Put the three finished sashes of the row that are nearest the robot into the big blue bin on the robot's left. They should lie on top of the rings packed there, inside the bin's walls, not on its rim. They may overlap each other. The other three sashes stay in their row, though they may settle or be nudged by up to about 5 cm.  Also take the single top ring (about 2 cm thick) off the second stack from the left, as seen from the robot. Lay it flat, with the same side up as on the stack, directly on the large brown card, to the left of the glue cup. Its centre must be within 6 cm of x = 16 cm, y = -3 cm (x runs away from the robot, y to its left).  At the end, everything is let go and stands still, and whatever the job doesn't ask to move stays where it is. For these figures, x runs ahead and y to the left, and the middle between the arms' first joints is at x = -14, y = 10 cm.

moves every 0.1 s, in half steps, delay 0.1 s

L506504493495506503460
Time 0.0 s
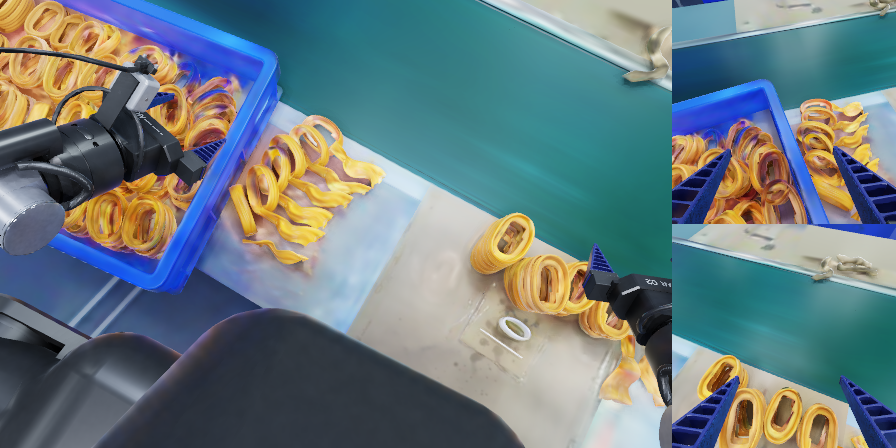C576 R600665279513560579599499484104e577635164 L450663329554558561574502433104e381637234

L512510483492514506460
L517514479487522510460
L520520471484526512460
L522520472484526514466
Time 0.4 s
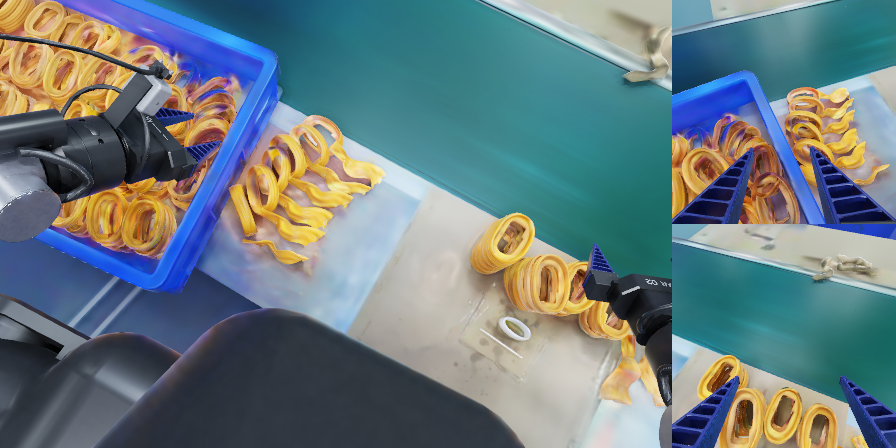C576 R600665279513560579599499484104e577635164 L452665326556564552568500426058e378634238

L521522470483528517483
L521522470483528517495
L520524473485528516500
L522524472485528516500
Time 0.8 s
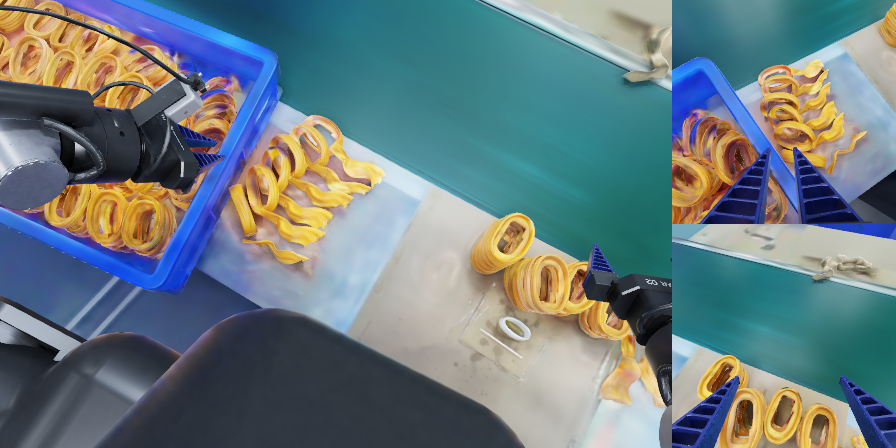C576 R600665279513560579599499484104e577635164 L456670319557576532552497414025e375629251

L520524473484526518500
L519526474486526517500
L519528474486528517500
L518528472487528519500
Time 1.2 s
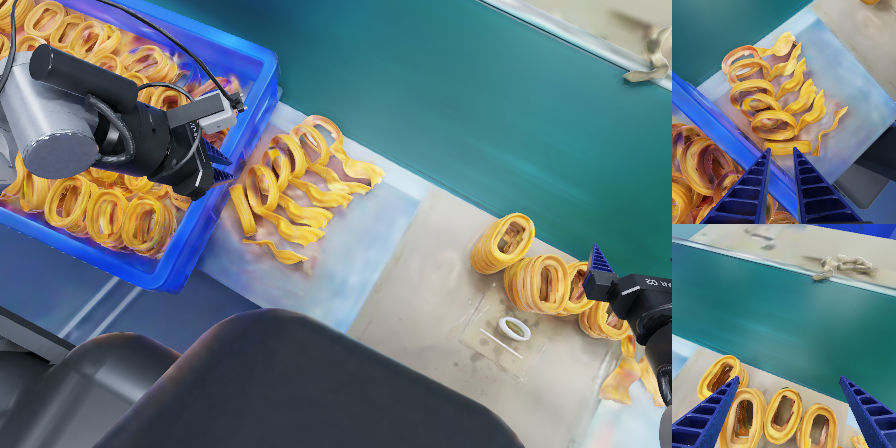C576 R600665279513560579599499484104e577635164 L461676312550586509532491406025e378625267

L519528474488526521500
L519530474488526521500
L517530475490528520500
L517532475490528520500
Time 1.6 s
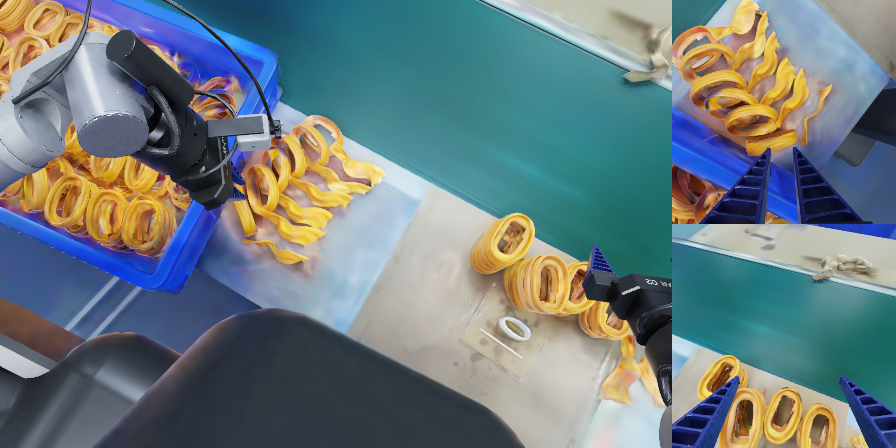C576 R600665279513560579599499484104e577635164 L464683306536593492515486402025e386625280

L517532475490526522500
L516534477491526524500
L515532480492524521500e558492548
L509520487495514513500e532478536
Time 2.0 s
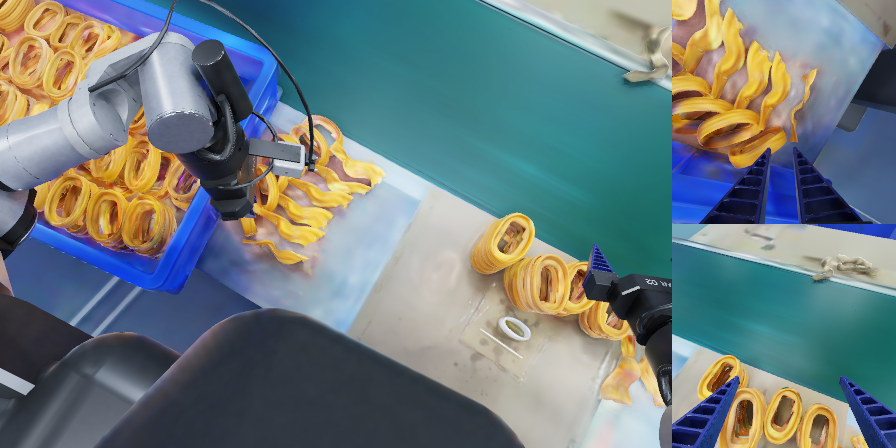C576 R600665279513560579599499484104e577635164 L467690300518596480498480402025e398627289

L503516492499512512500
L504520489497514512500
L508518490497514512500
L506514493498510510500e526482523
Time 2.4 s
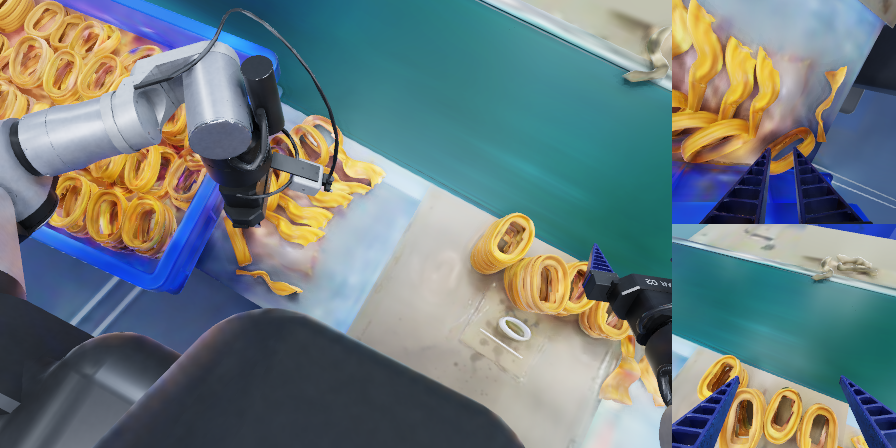C576 R600665279513560579599499484104e577635164 L468693298508597476491477403025e405626293

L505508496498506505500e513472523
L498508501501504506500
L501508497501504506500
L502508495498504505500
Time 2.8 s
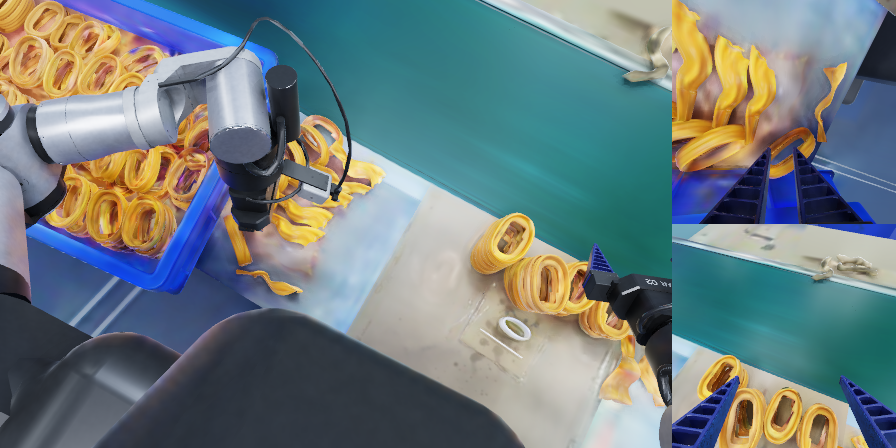C576 R600665279513560579599499484104e577635164 L469696297501597475487475404025e409623297

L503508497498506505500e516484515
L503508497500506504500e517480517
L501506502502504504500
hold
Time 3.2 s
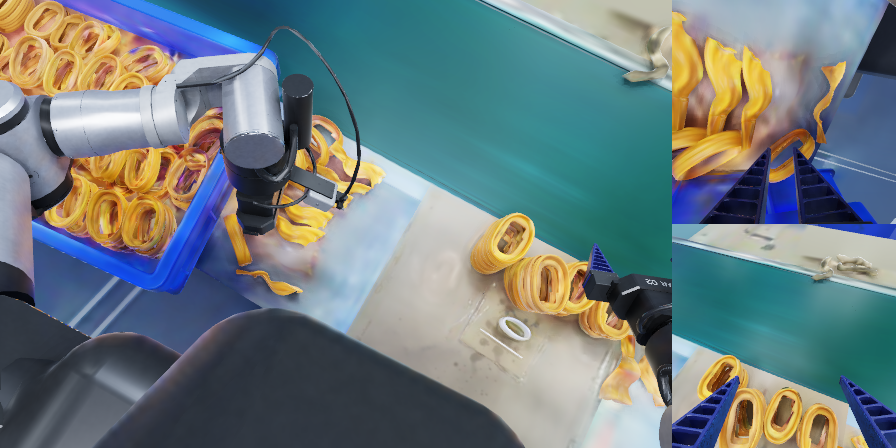C576 R600665279513560579599499484104e577635164 L470697296497597474484474405025e412621299

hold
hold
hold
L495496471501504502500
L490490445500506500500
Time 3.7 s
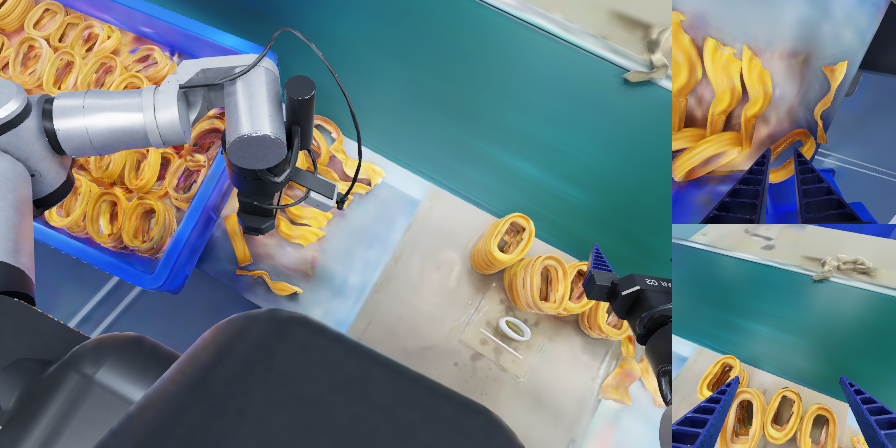C576 R600665279513560579599499484104e577635164 L469697295496597475484474405025e413621299

L486506432498508501500
L486526436500508500500
L493520457e496498500
L496524478e499494503
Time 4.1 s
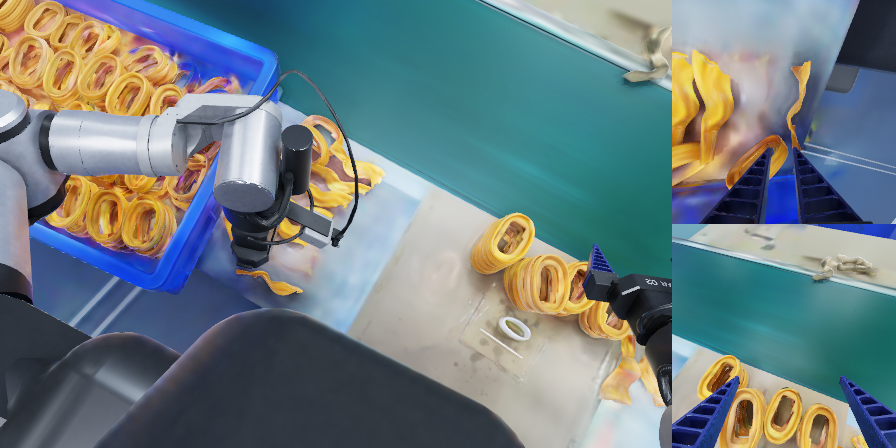C576 R600665279513560579599499484104e577635164 L467700283495597475479474406025e410623297

L497536493
L497526488
L497522488
L498528492
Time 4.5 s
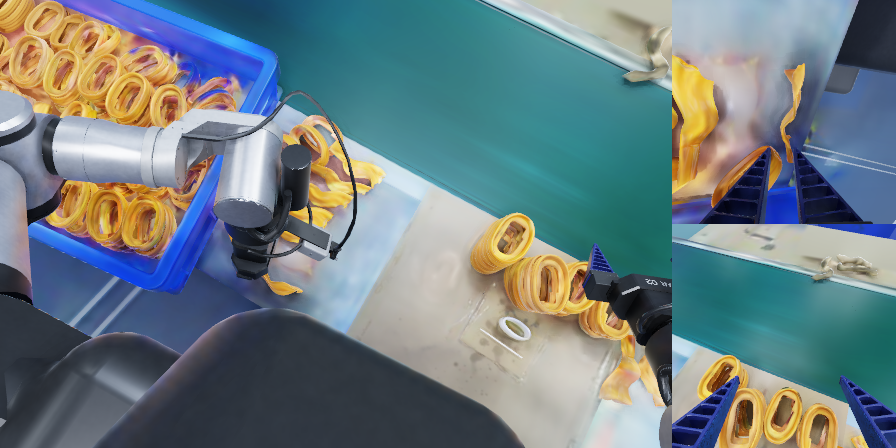C576 R600665279513560579599499484104e577635164 L467705281495597475479475406025e410624297

L495530489
L497516493
L499514494
L499516494
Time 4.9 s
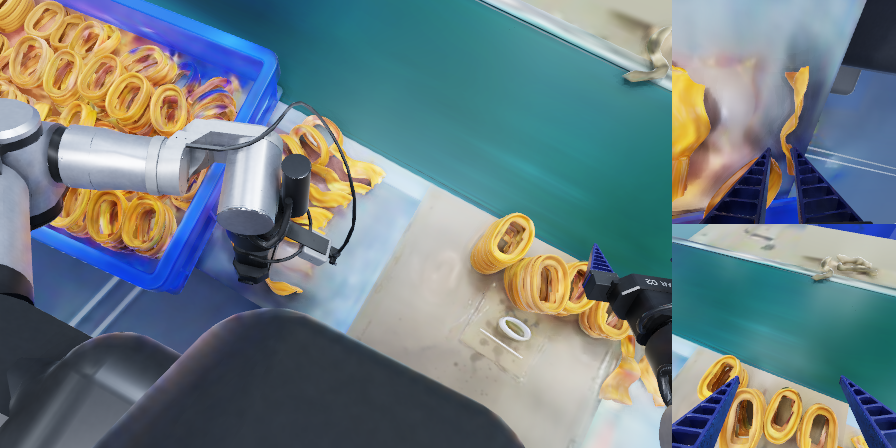C576 R600665279513560579599499484104e577635164 L467709280495597475479475406025e411626296

L497516493
L497512495
L499510494
L499510494
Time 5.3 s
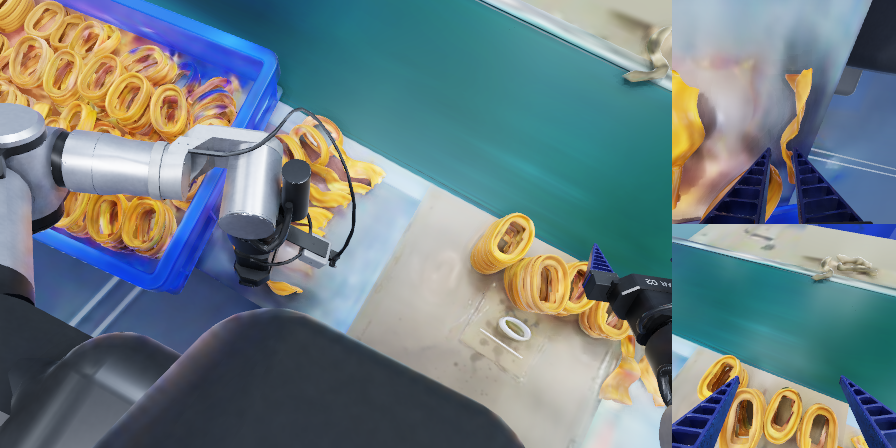C576 R600665279513560579599499484104e577635164 L466712279495597475479475406025e411627295

L497512495
L498510496
L498506496498500501476
L501504497498500501476
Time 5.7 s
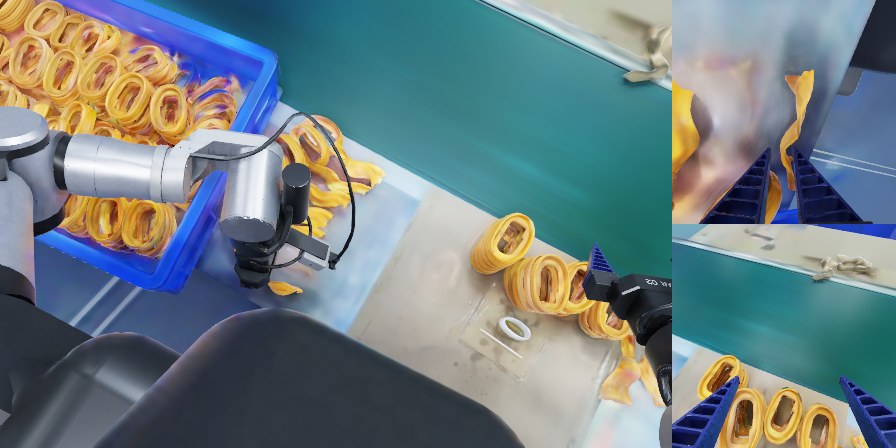C576 R600665279513560579599499484104e577635164 L466713279494597475479474406018e411628295

L499502498500500500489
L500500500500500500495
hold
hold
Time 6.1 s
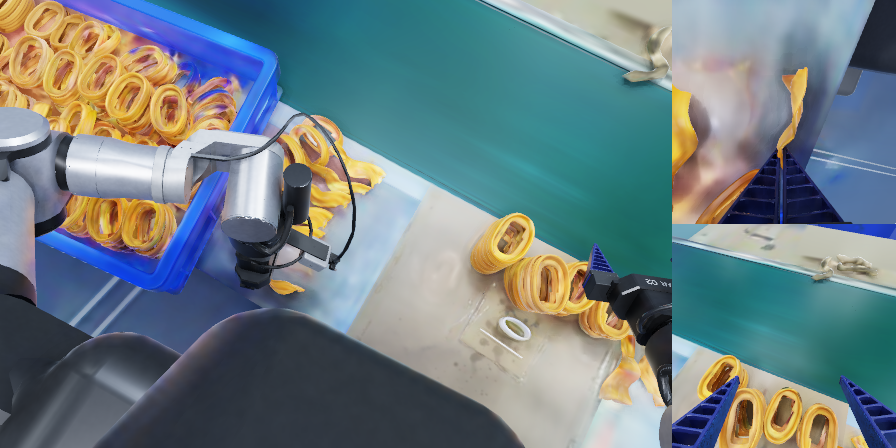C576 R600665279513560579599499484104e577635164 L466714279494597475479474406005e411627295

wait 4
L500472496
L499444494
L504412500
L504394500
L503386505
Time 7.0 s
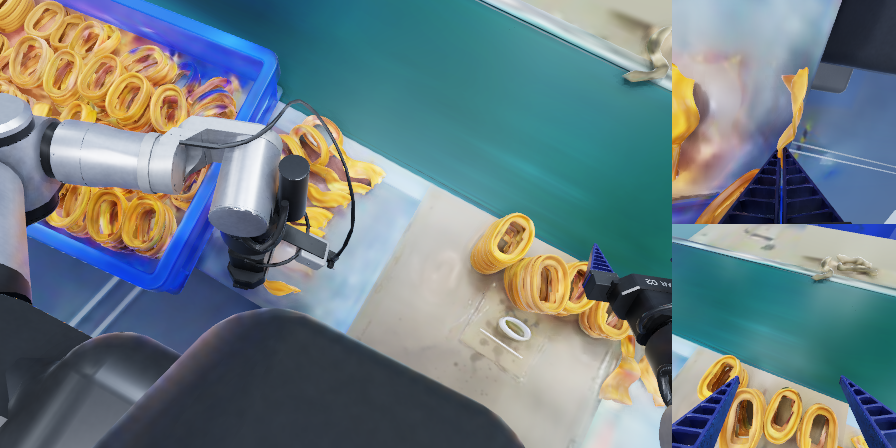C576 R600665279513560579599499484104e577635164 L466700277493596473480473406005e410622297

L495388509
L492406512
L492424512e488434517
L496460506e492452512
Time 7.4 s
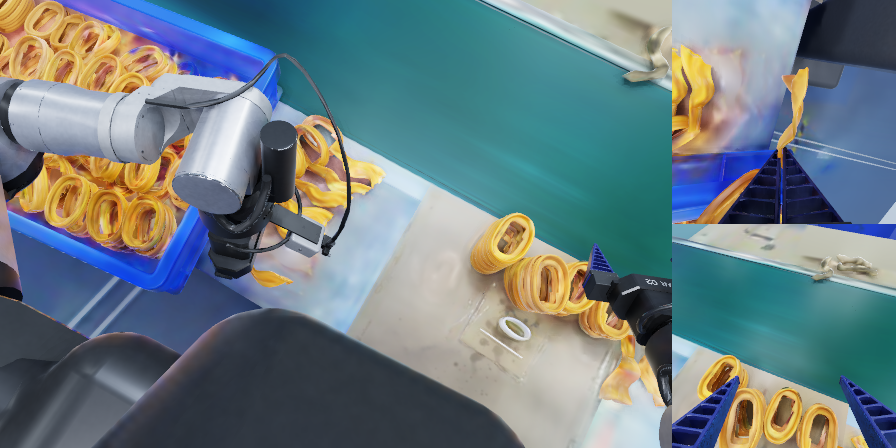C576 R600665279513560579599499484104e577635164 L464679278494596473479473406005e408612301

L501490506
hold
hold
hold
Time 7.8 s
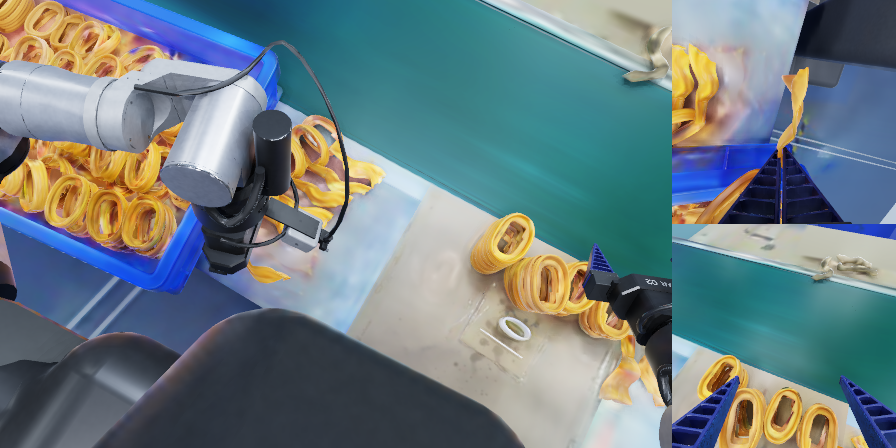C576 R600665279513560579599499484104e577635164 L464676279494597474479474406005e406607302

L478498510500494500496
L455498523500486500496
L441498530500482500496
L438496529500482500496
L442496527500482500497
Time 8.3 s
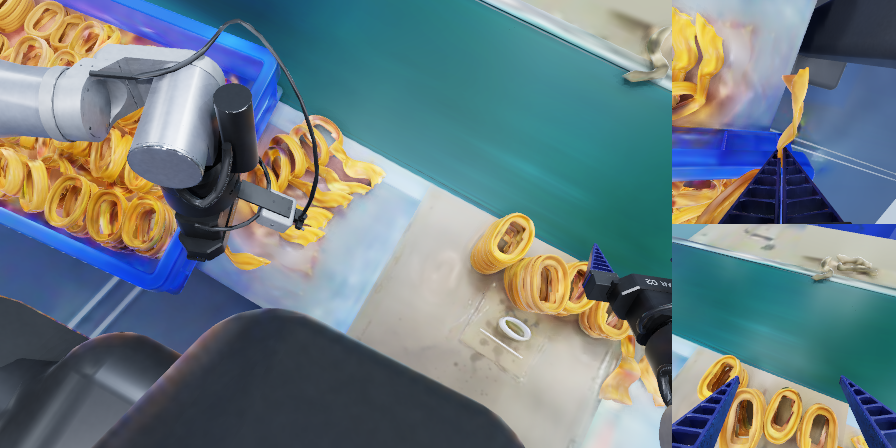C576 R600665279513560579599499484104e577635164 L456676283496596474486474404005e398602299

L443498529500482500497
L437498531500482500497
L437498531501482502497
L437498531501482502497
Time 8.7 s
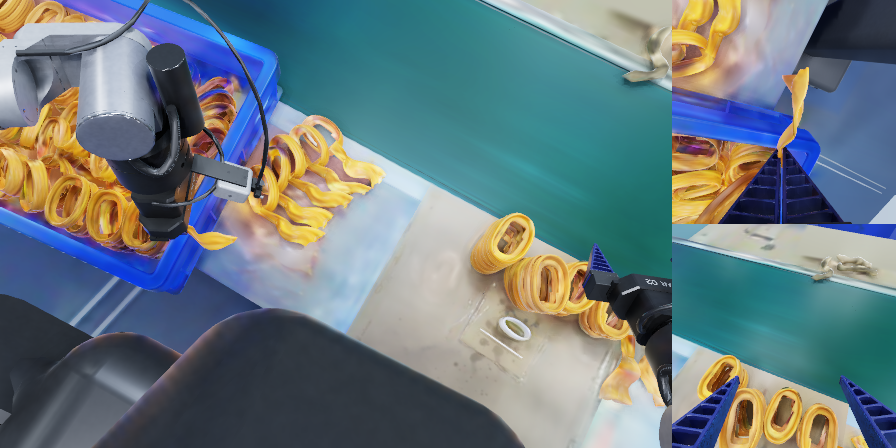C576 R600665279513560579599499484104e577635164 L442675290500597474500474403005e385590291

L437498531500480500497
L439498530501480502497
L437498531501482502497
L436496532500482500497
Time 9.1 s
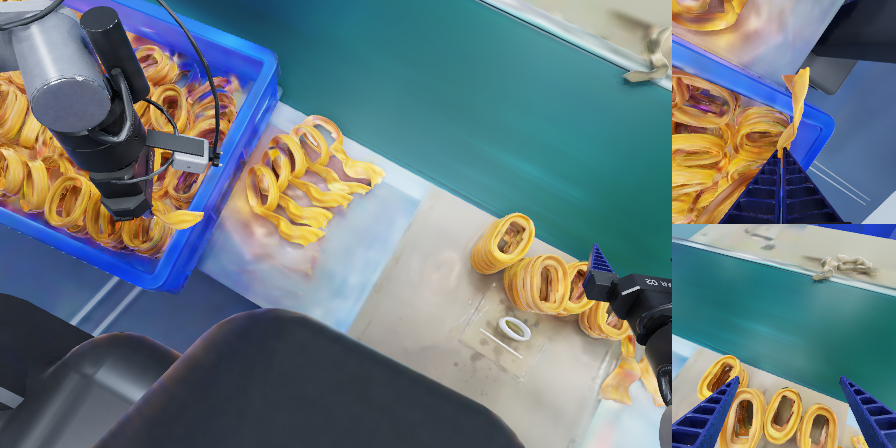C576 R600665279513560579599499484104e577635164 L430674296504597474513474404005e380579284

L435498530499480503497
L436504529499480503497
L435510530500482500497
L436510529501482502497
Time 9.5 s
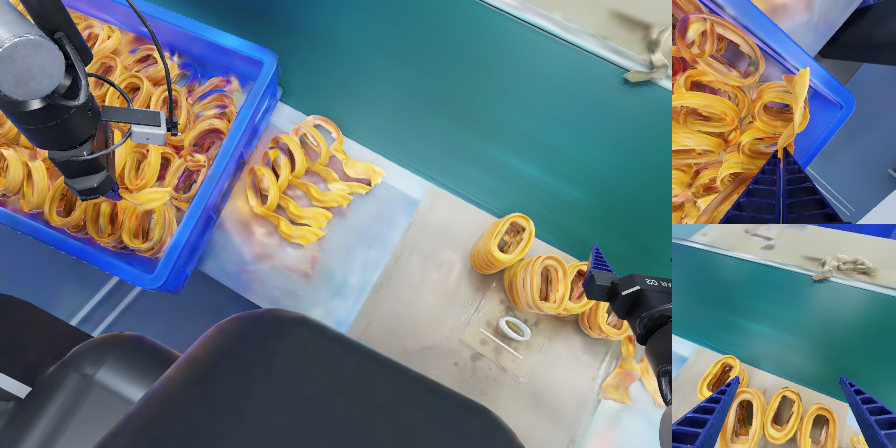C576 R600665279513560579599499484104e577635164 L418674303508596475525474407005e379572280

L444522526499486503497
L455532521500490500497
L465532514500490500497
L470524512499492503497
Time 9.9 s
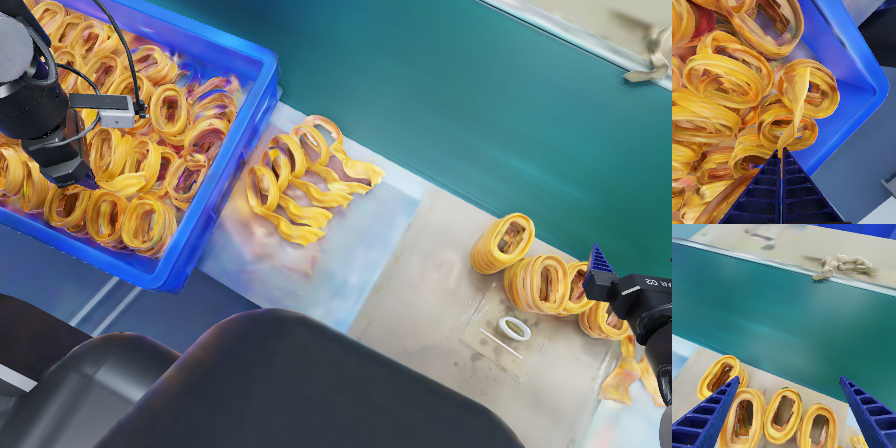C576 R600665279513560579599499484104e577635164 L408679308510597476534474409005e379572279

L481516507
L487518501
L492520502
L492518502
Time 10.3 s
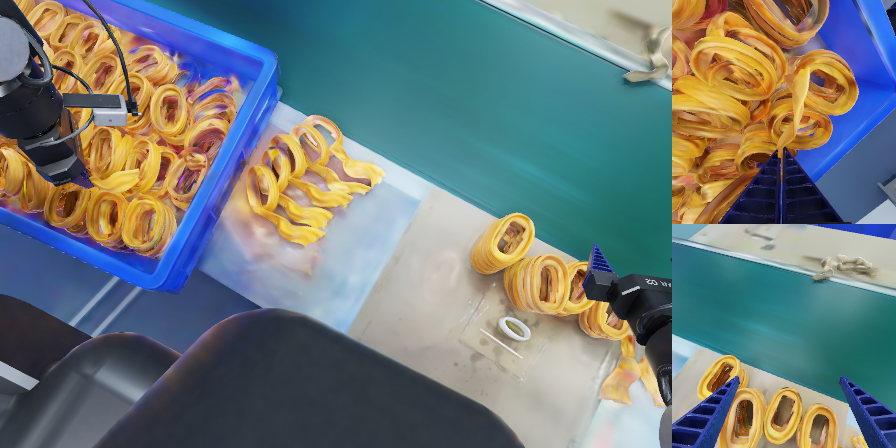C576 R600665279513560579599499484104e577635164 L404683309509597476536474410005e378575280

L492514502
L493512499
L496512500
L494512501
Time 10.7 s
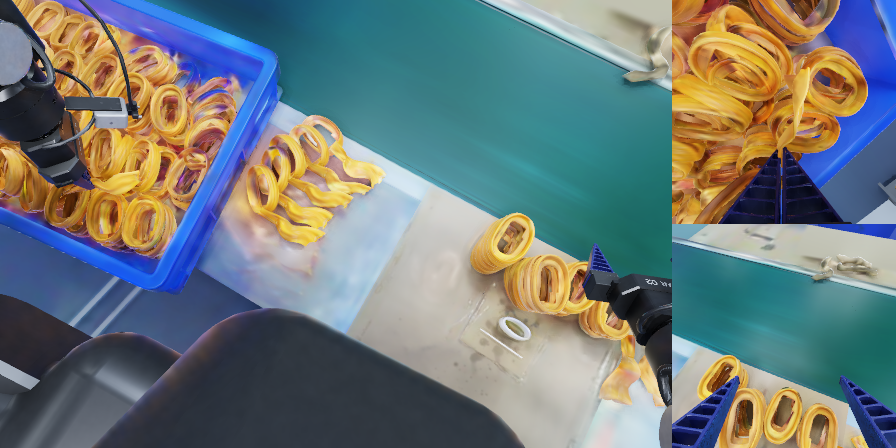C576 R600665279513560579599499484104e577635164 L403685310510597476536474411005e378577281

L494510501500498500497
L494510501
L497506497
L498504496
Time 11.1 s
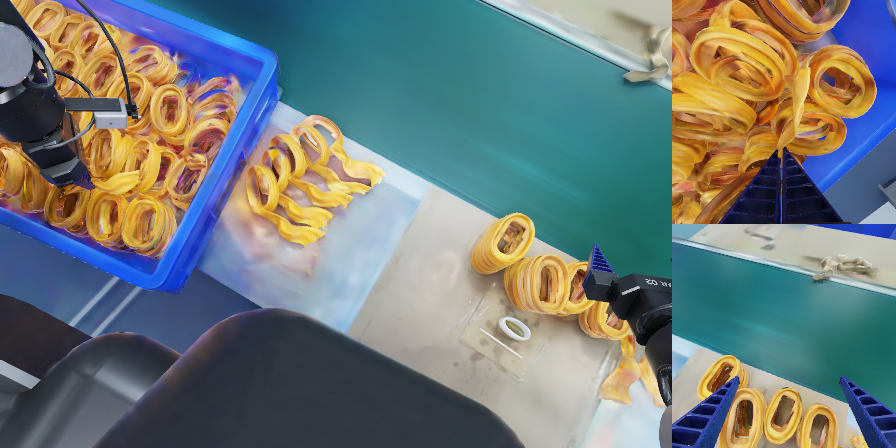C576 R600665279513560579599499484104e577635164 L402687310510597476537474411005e378578281

hold
hold
L499500498500500500527
L499500498500500500527
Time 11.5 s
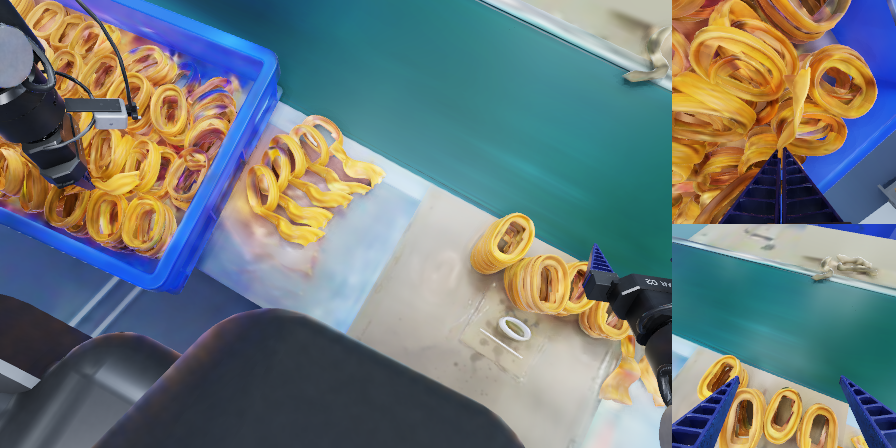C576 R600665279513560579599499484104e577635164 L402687310510597476537474411008e378578281

L499500498498500501518
hold
hold
hold
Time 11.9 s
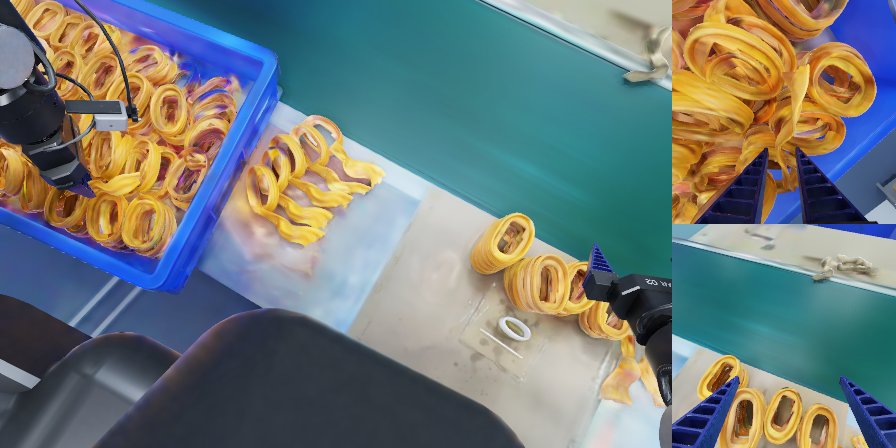C576 R600665279513560579599499484104e577635164 L402687310510596475537474411030e378579281

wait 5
L504472498
L507444497
L536428497503508501500
L562426491505516502500
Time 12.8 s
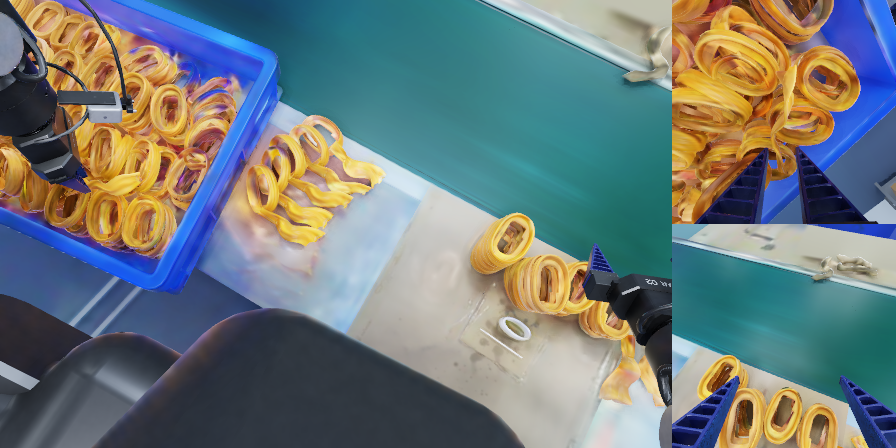C576 R600665279513560579599499484104e577635164 L404680310509597476537474411030e378574280

L576456493505522502500
L573486495505522502500
L576498493504522500500
L547498498503514501500
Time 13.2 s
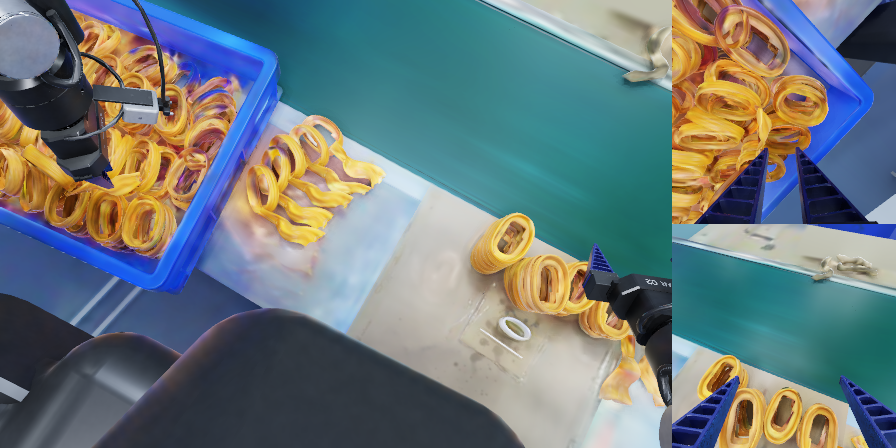C576 R600665279513560579599499484104e577635164 L418672309504598479525478406030e380574281

L551500496502516499500
L562502496505520502500
L576502493506522499500
L548500495504514500500
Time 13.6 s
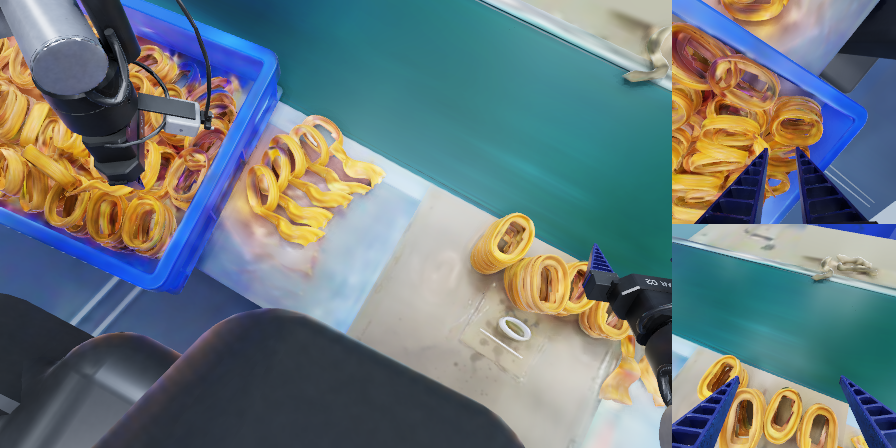C576 R600665279513560579599499484104e577635164 L430673308500598481514482403030e382583287

L547500498503514501500e523546525
L561504498505518502500e536560534
L577504495506522499500
L547500496502516499500
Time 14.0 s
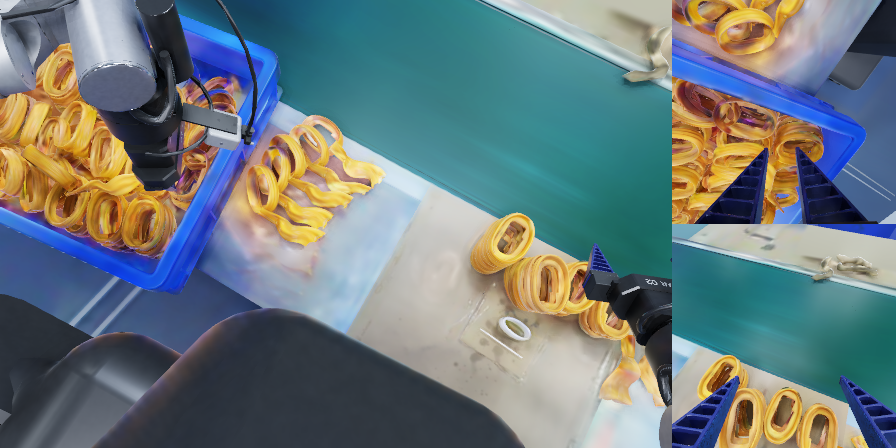C576 R600665279513560579599499484104e577635164 L441673308497599485503485401030e388594293

L545508492503516501500
L557518494505520502500
L570520490506524499500
L540512495504514500500e536504521
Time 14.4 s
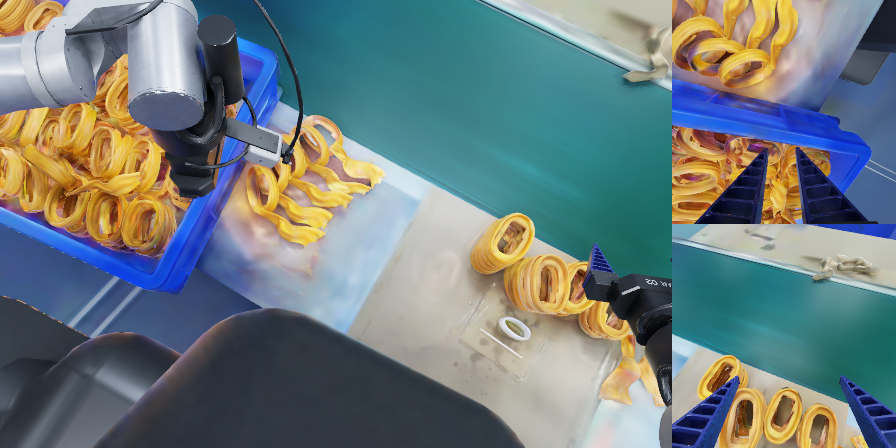C576 R600665279513560579599499484104e577635164 L453675307495599490489489401030e397601299

L536522492503516501500e534502517
L543536493505522502500
L553544486504526500500
L542550487506524499500
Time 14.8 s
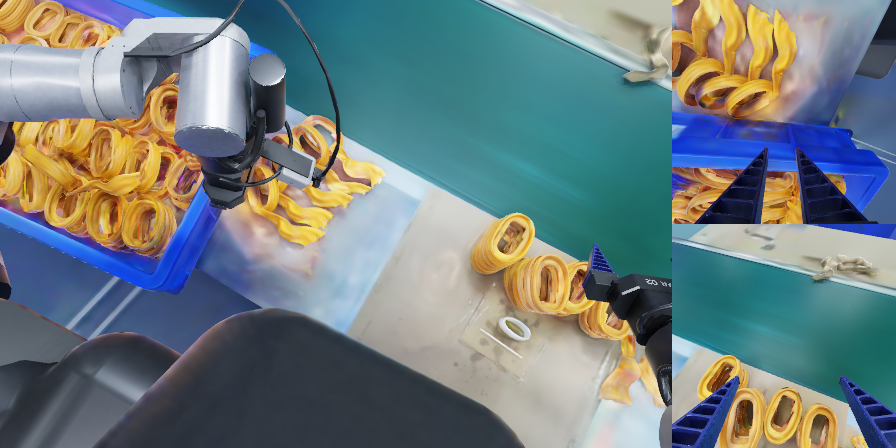C576 R600665279513560579599499484104e577635164 L463681306494600495476493403030e406605303

L534552487506522499500
L525546486503518501500e531516505
L518540487501514502500e527508505
L511524495503508501500
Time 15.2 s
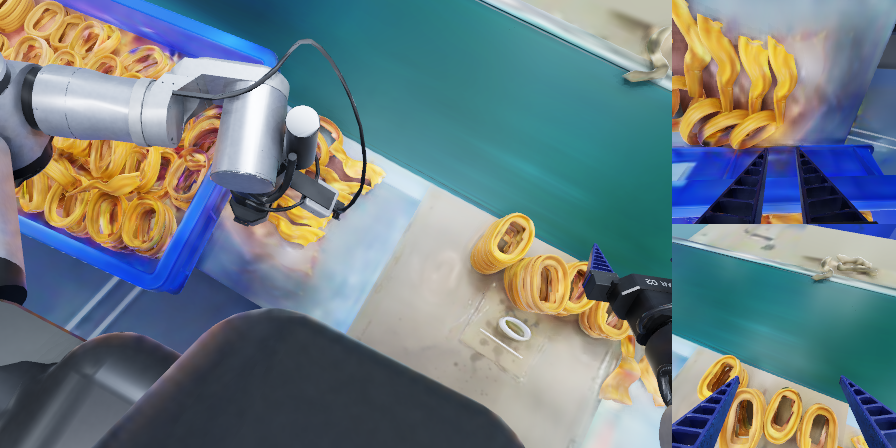C576 R600665279513560579599499484104e577635164 L470691304494600500462497407030e413611304

L506520493503508501500
L506520495502508499500
L505522491500506500500
L502520495501504502500
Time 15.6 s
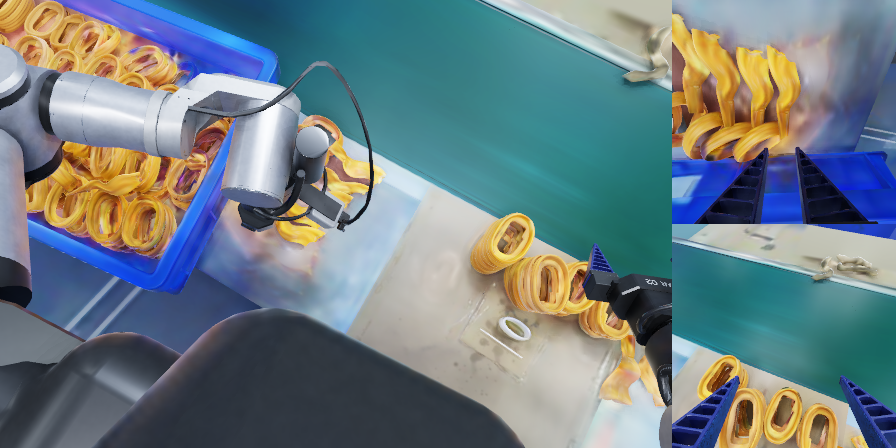C576 R600665279513560579599499484104e577635164 L472695304494600502457499410030e416612304

L502516495500504500500
L502512495498504501500
L499512494498504501500
L500512496
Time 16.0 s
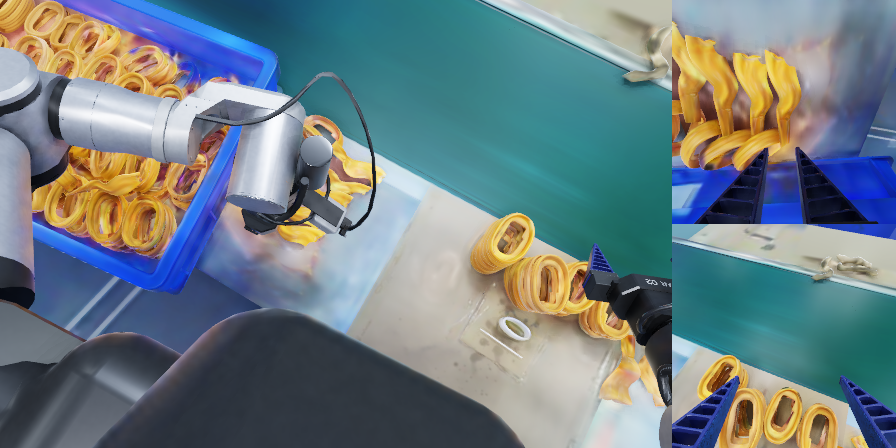C576 R600665279513560579599499484104e577635164 L473697303494600503455500411030e417614304

L500512496500504500500
L499512494
L497508495
L497504495e503494503
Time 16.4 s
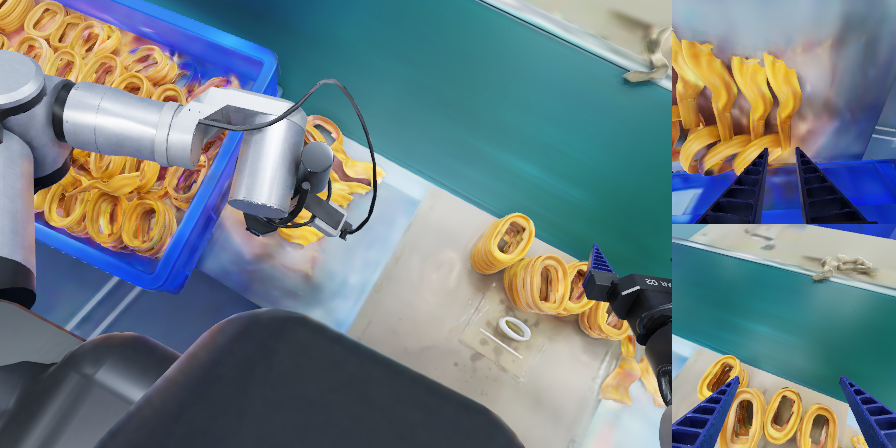C576 R600665279513560579599499484104e577635164 L473699303494600503454500411030e417615303

L498502496
hold
hold
hold
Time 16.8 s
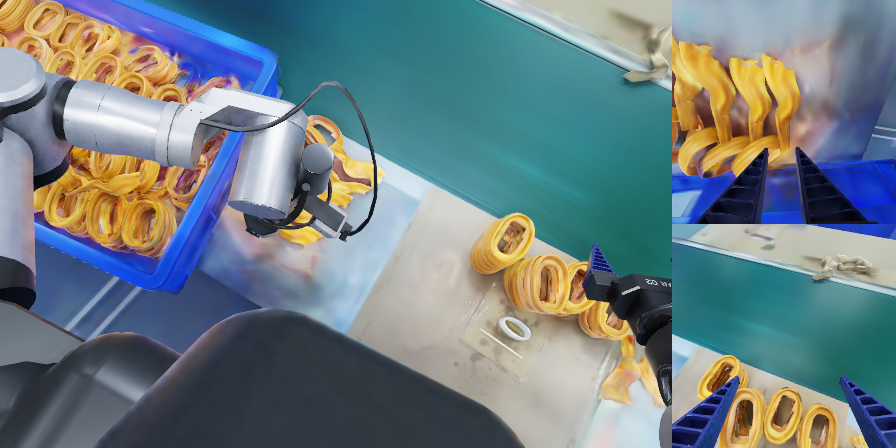C576 R600665279513560579599499484104e577635164 L473699303494600503453500412030e417614304

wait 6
L498522501
L496542500500498500500
L494534496
L497528497
L498530501
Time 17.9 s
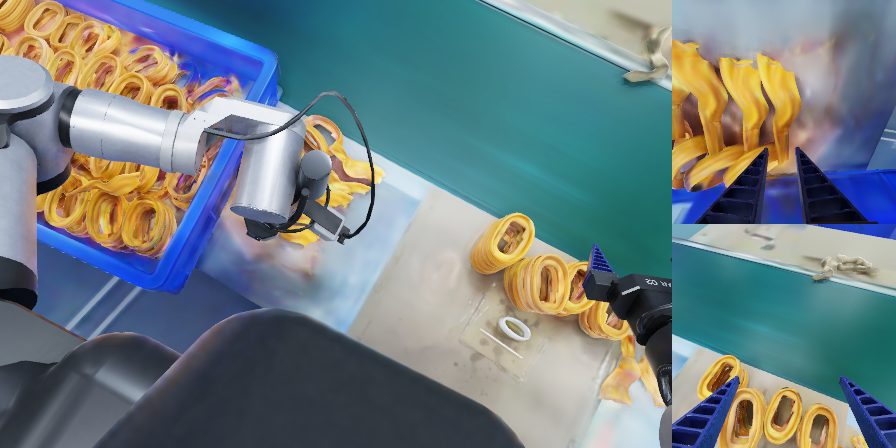C576 R600665279513560579599499484104e577635164 L473705303494600503454500411030e418617303

L494532496
L497518497
L497514499
L498516501
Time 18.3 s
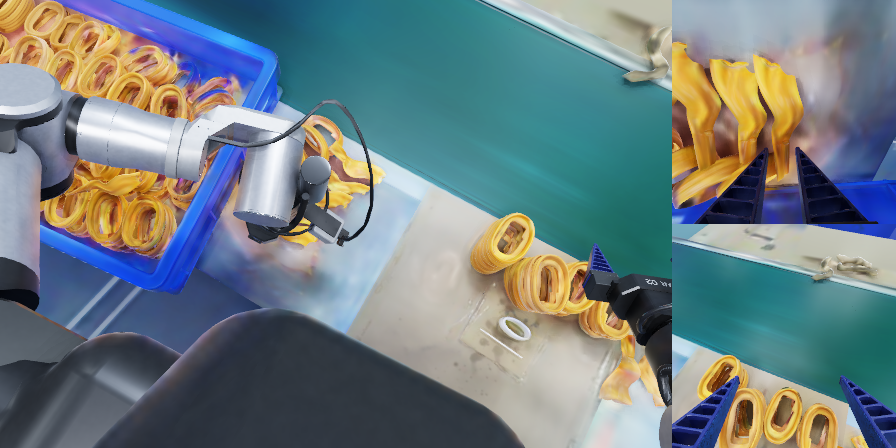C576 R600665279513560579599499484104e577635164 L472709303494600503454500411030e418619302

L497516497
L498514496
L499514498
L497514499
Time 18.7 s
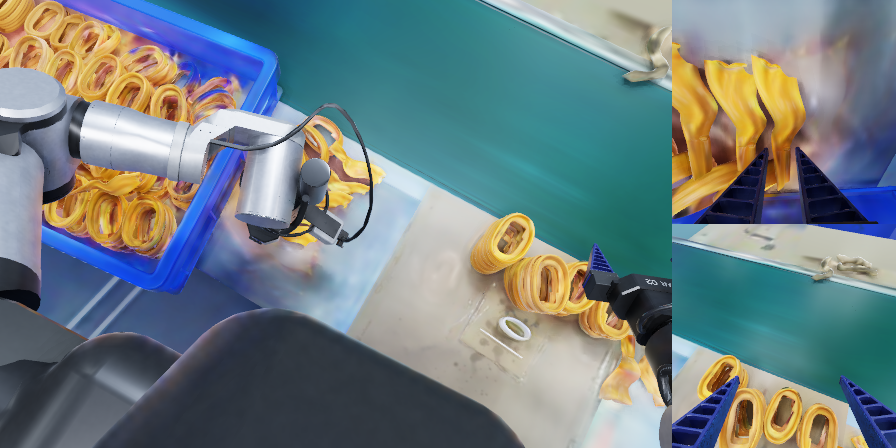C576 R600665279513560579599499484104e577635164 L472712303494600503454500411030e418620302

L497512499
L499510498
L499506498500498500471
L499504498500498500471
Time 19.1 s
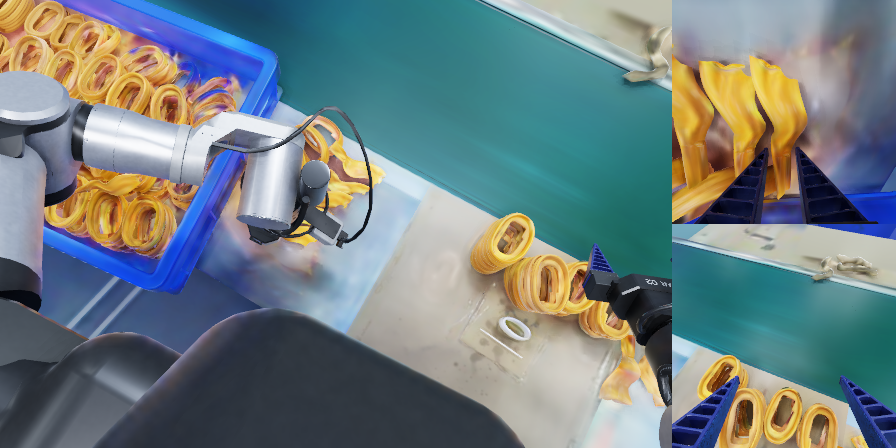C576 R600665279513560579599499484104e577635164 L472714303494600503454500411030e418621301

L499502498500498500483
L499502498500498500483
L499502498500500500483
hold
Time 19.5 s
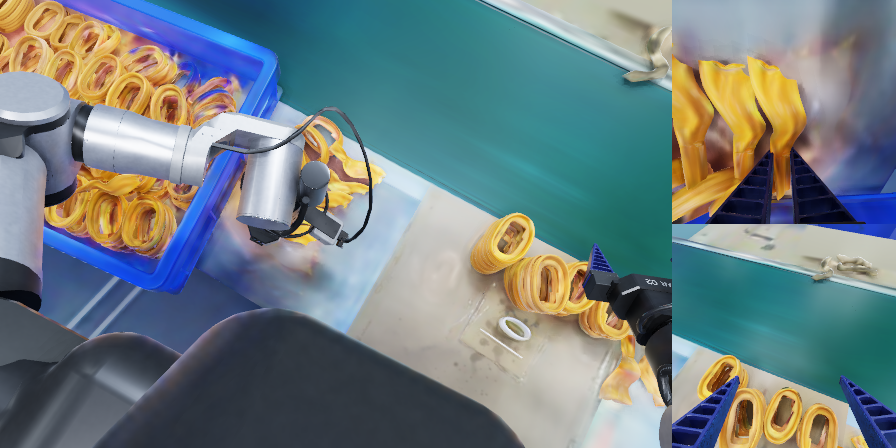C576 R600665279513560579599499484104e577635164 L472714303494600503455500411018e418620301

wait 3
L499474489
L500446480
L507410486
L511390490
L507384501
